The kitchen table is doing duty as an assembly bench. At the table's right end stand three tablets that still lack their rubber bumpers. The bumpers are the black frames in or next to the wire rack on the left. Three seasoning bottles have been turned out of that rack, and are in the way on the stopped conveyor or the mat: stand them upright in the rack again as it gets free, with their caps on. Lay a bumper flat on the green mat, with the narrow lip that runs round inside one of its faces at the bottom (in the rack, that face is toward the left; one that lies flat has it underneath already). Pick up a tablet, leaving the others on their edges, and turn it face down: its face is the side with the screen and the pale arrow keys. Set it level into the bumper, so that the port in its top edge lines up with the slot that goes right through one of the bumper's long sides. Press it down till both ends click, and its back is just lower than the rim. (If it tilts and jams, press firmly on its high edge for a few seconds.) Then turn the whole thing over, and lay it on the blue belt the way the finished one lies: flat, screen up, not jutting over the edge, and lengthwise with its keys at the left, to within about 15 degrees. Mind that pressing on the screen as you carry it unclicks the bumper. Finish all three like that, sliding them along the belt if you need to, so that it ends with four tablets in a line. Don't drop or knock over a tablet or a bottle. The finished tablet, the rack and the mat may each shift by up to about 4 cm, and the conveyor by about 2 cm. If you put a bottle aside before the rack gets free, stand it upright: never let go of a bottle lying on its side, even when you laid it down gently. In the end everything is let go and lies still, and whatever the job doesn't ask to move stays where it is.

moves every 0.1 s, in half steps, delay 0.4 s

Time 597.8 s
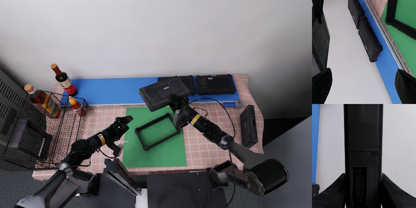C559 R508673363430500572511401510035 L464686339567533566467593487075

R478486493504492504490 L517450517501510484500
R480486493504494502490 L515456517499508486500
R484486495504494502490 L513464515499506488500
R486488495504496502490 L511468513499504488500
R488488497 L509472511501504490500
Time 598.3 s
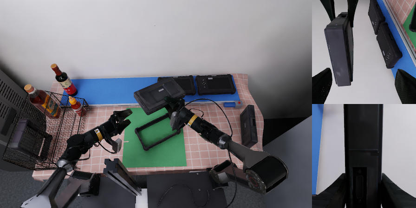C559 R503673360426499567510401510035 L466674341575522563479597492075

R488490497504496502490 L510472509501506490500
R490490499 L510470509499506488500
R490490499 L509470511499504488500
R490488499 L508474508499504490500
R494488502 L504480504500502492500
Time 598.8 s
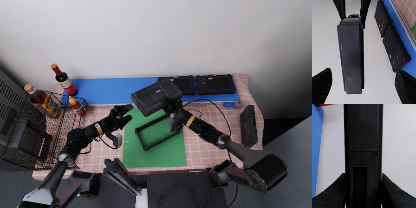C559 R500672358424498565511401510035 L468670344577519561482598492075

R496488504 L504484502500502492500
R498490504 L502486500500502492500
R498490504 L502486500500502492500
R498492504 L502486500500502494500
R498494502 L502490500
